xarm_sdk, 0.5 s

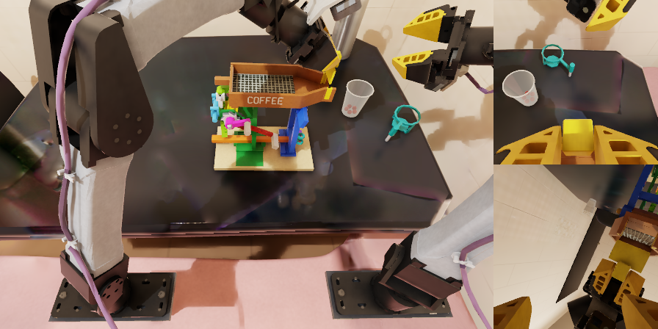R 367 -282 275, 52 79 -31, -83 39 -40, 60. L 358 -151 261, -1 -84 -55, -100 1 1, 18. Camera -81 11 547, 57 -1 -82, -1 -100 0
right.set_servo_cartesian([367.0, -281.9, 275.0, -127.7, 59.2, -67.0])
right.set_gripper_position(545)
left.set_servo_cartesian([357.7, -151.4, 261.3, 178.8, -56.9, -89.6])
left.set_gripper_position(160)

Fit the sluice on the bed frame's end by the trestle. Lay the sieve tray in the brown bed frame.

right.set_servo_cartesian([367.1, -281.9, 274.9, -127.8, 59.2, -67.0])
right.set_gripper_position(549)
left.set_servo_cartesian([358.0, -152.8, 257.2, 177.9, -56.8, -89.2])
left.set_gripper_position(0)
